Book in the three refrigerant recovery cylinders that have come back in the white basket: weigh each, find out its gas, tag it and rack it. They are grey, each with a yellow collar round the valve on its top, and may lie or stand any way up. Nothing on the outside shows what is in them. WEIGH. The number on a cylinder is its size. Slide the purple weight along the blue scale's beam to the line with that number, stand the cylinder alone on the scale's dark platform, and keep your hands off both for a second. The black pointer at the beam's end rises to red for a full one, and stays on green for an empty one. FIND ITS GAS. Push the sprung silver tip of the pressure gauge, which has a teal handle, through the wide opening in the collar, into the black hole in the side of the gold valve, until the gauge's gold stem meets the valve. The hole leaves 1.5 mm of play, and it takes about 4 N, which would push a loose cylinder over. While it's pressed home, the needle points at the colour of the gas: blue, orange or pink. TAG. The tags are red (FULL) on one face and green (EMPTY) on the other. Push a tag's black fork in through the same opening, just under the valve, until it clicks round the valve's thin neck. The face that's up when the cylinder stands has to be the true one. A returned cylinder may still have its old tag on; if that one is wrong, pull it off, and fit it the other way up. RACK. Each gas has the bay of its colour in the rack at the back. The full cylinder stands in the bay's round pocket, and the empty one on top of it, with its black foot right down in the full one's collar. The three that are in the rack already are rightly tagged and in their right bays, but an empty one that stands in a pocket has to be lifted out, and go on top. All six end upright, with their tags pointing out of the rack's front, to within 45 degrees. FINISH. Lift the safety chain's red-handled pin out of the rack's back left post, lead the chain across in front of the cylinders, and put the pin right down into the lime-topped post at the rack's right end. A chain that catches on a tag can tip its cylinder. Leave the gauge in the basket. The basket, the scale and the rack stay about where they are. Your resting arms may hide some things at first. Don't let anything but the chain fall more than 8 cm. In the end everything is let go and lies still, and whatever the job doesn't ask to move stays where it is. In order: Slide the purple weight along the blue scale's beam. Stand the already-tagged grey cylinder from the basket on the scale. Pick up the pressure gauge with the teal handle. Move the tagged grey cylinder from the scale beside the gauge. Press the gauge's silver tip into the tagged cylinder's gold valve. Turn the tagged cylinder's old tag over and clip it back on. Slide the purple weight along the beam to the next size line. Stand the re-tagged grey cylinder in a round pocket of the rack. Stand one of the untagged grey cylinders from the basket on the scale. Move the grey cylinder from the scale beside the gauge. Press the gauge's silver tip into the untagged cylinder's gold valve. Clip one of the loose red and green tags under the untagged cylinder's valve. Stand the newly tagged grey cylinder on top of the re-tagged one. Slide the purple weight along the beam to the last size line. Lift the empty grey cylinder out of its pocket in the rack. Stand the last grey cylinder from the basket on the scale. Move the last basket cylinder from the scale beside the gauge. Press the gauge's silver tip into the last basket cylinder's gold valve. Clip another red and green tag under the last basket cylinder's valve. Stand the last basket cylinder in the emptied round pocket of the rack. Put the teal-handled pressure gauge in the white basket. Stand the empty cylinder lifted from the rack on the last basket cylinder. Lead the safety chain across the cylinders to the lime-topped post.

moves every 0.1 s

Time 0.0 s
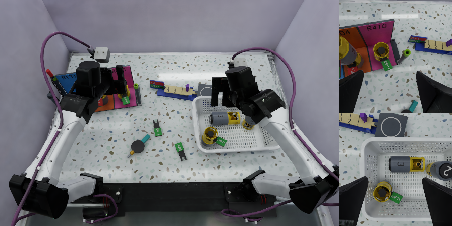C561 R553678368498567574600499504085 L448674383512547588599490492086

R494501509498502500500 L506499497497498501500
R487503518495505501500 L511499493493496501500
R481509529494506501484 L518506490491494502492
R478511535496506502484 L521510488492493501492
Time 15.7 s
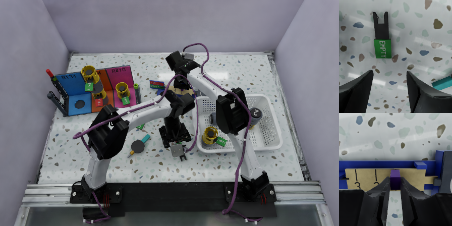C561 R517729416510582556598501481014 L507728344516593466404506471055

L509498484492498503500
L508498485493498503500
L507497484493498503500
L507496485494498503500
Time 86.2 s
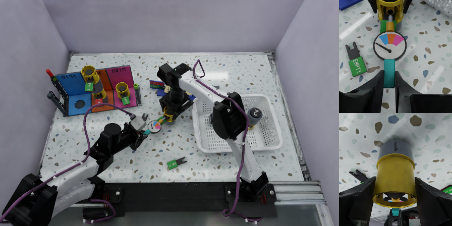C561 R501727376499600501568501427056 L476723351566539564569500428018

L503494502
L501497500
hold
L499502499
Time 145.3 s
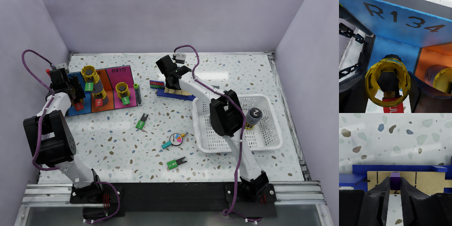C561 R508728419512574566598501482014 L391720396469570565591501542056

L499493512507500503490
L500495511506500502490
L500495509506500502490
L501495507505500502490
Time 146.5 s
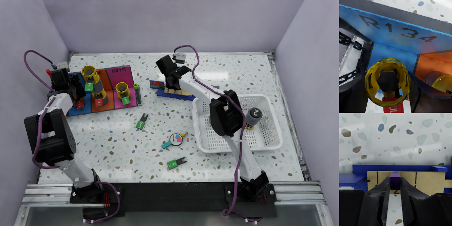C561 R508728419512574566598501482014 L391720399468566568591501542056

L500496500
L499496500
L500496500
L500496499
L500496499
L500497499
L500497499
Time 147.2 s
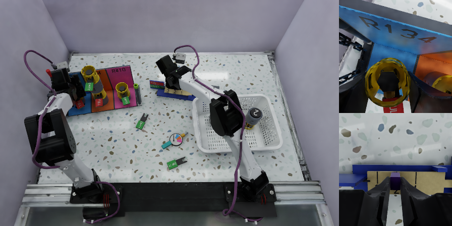C561 R508728419512574566598501482014 L391720399468566568591500542056

R500500500500500500522 L498499498500499500490
R500500500500500500522 L496501497
R501488501501500499518 L495504496499498500490
R503473506504500497500 L495506495498498500490
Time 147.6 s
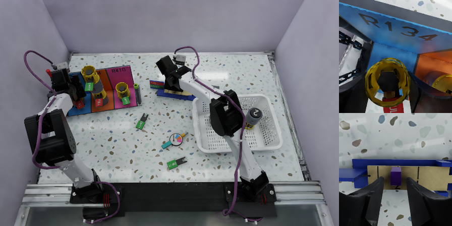C561 R507729416510578562598503481035 L391720399468566568591501542056

R503461507505500497500 L495506497
R502450510506500498500 L495507498498499499490
R509454507502496497500 L495509499
R517462502496492495500 L496511499497499499490
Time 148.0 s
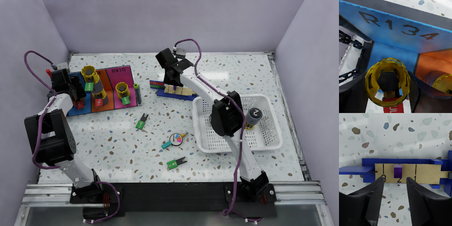C561 R507718416508578562598504482035 L391721399468566568591501542056

R530472494491489493507 L497513500497499499490
R541476488489486492507 L497514501496499499490
R539485492492489492506 L496515500496499499490
R542480489495489493509 L496514500496499499490
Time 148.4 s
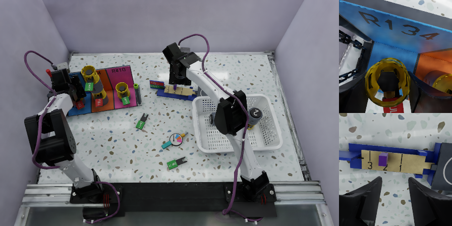C561 R514717412506586551600499491042 L391721399468566568591501542056

R541472488497489495508 L495514500496499499490
R533474491500490496506 L496514500496499499490
R536472493501490497508 L496514500496499499490
R540476493501490497508 L497512501497499499490
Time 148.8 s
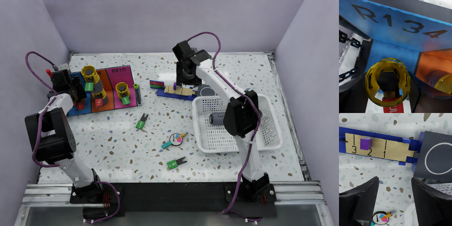C561 R523713405503589545600498498053 L390723399468568566590501543056

R537481493500490496506 L497505501
R540480494501490496509 L498501501
R541479493501489496508
R546481487499489496506
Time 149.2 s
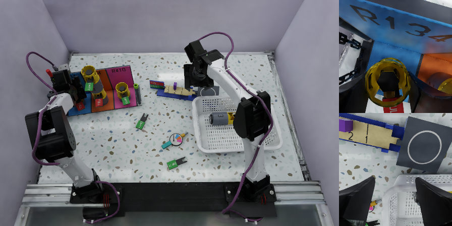C561 R533711400501592539600497504064 L390724399467568566590502543056

R549480486499489496508
R550480486499488496508
R549483483498488495506
R548485482498487495509
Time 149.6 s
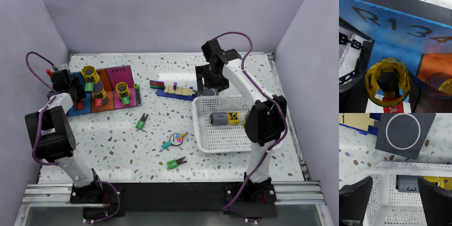C561 R544707395499594535600498509071 L390724399468568565590501543056

R549487481497487495508
R549488481497487495506
R550488481497487495506
R550489480497486495506
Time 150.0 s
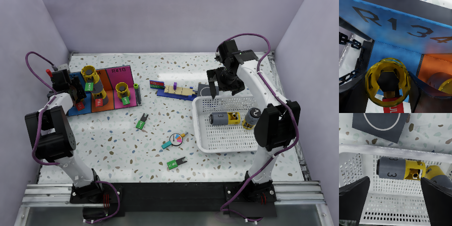C561 R559704387497596528599498517082 L390724399468568565590501543056

R550491479496486495505
R550492478495485494500
R550493478494485494500
R549494477494484494500
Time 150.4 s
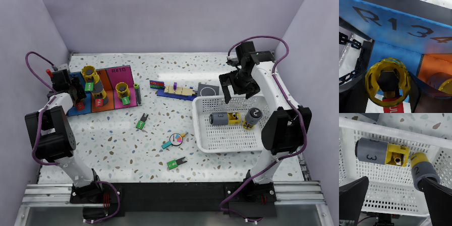C561 R572703380497598521597498524084 L390724399468568565590501543056

R547497477493483495500
R544499478493483495500
R538499481494484495500
R532500485495485495500
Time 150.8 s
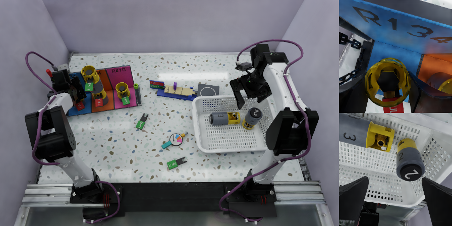C561 R582703374497599513594499533084 L390724399468568565590501543056

R525499489496487496500
R521501491496487496500
R519503493496488496500
R518505495496488496500
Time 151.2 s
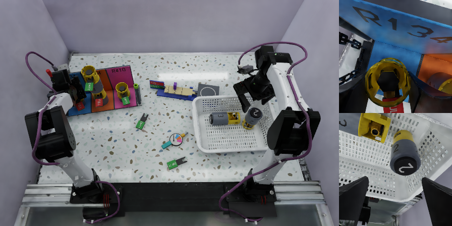C561 R586703372497600508592500540084 L390724399468568565590501543056

R518507496496489496500
R518508496495490496500
R518510496494490496500
R518512496493490496500
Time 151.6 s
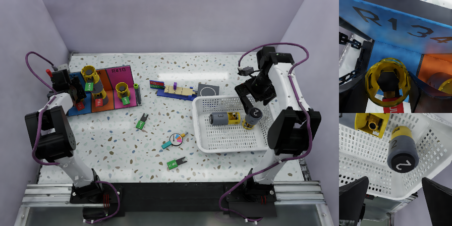C561 R588704370497600505589501545084 L390724399468568565590501543056

R517511497494492496500
R515509499496493496500
R514507499497494496500
R513506500498495496500
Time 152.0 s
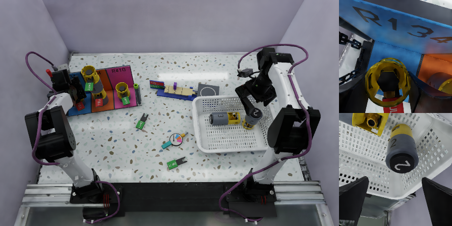C561 R589705370496600503588502547084 L390724399468568565590501543056

R513506500498495496500
R513506500498495496500
R511506500498496496500
R508505501498497497500
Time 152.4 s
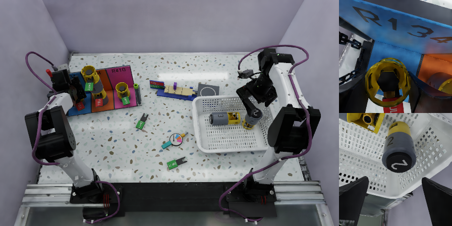C561 R590706369497600501587502550084 L390724399468568565590501543056

R505503501499498497500
R502500502
R501499502
R500499502
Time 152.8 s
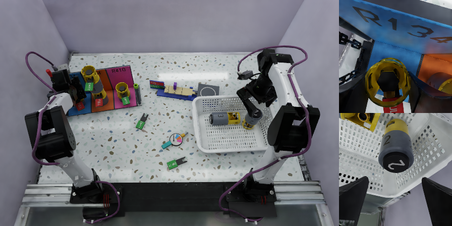C561 R592707369500600499586500551084 L390724399468568565590501543056

R499499502
R498499502
R499499502
R499499502
R499499502
R499499501
R499499501
R498509501501497501500 L501500500500500500514
R497519501501493501500 L501500500500500500513
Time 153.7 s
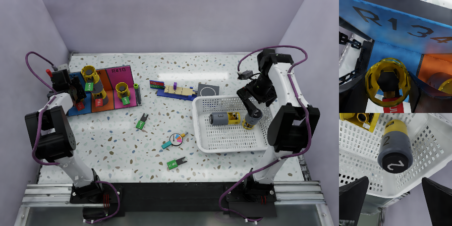C561 R592708370500600500586500552084 L390724399468568565590501543062

R498528500500492501500 L506491491500501500512
R499530501501491500500 L512481483
R499526504503493500500 L516472474
R499524506503495500500 L519467468
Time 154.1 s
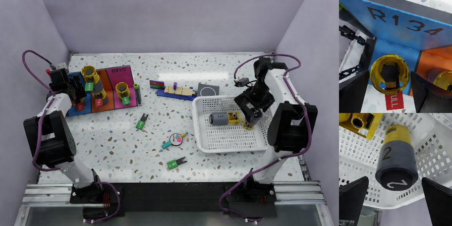C561 R592717368500600497583501556084 L391717396467567567590501544068

R498517506503496500496 L516480465505501494500
R498513506503497500500 L514497466508502488500
R498508504502497501492 L515509468510504483500
R497506502501497501494 L516508474514505480500
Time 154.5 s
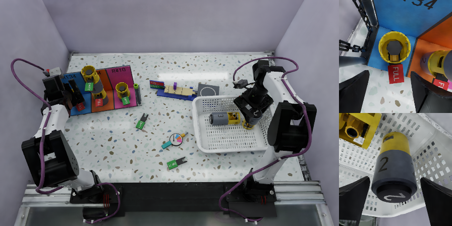C561 R592721370500600500583499556078 L393713385472565571589490544068

R497503501500497501491 L523498481518508479500
R497503499500498501494 L529490485521510479500
R497502498499498501470 L534487486521511478500
R497502498499498501473 L537487486520512477500
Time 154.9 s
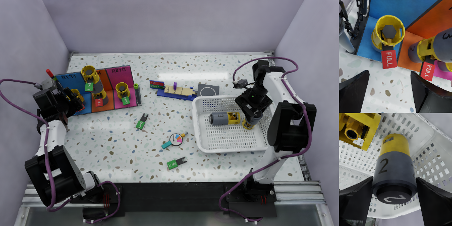C561 R592721370500600501582499557063 L398711378486556582586466538068

R498501499499498500480 L542489485518513476505
R498501499500498500484 L545490483517514475505
R499486499500499502484 L545490483515515476505
R500471498500501504484 L544490483514515477500
